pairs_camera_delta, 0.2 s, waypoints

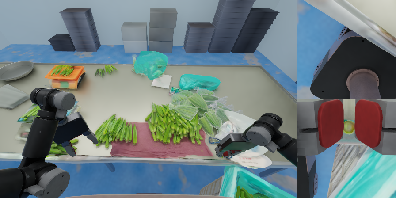R 450 342 793, 0 63 77, 100 2 -2, 12. L -367 277 743, 0 69 72, 85 -38 36, 106. Base. Head 0 47. Camera 864, -1 -69 -73

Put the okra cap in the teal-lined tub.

R: position x=+30 y=+0 z=-14 rotation rx=-0.2 ry=+3.7 rz=+4.2 grip=-1 | L: position x=+0 y=+0 z=+0 rotation rx=-0.3 ry=+0.0 rz=+0.0 | base forward=+0 left=+0 turn_left=+0.1
